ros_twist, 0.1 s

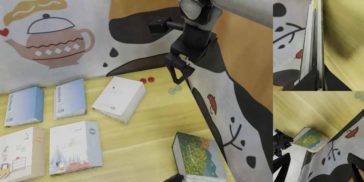R 404 -142 365, 0 3 -100, 67 -74 -3, 89. L 225 -126 90, 47 -75 -46, 4 54 -84, 4. Camera 31 66 791, 61 -13 -78, -21 -98 0

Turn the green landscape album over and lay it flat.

right_twist: {linear: {x: 0.000, y: 0.000, z: 0.000}, angular: {x: 0.00, y: 0.00, z: 0.00}}
right_gripper: {position: 0.089}
left_twist: {linear: {x: -0.005, y: 0.000, z: -0.015}, angular: {x: -0.15, y: -0.02, z: 0.00}}
left_gripper: {position: 0.000}
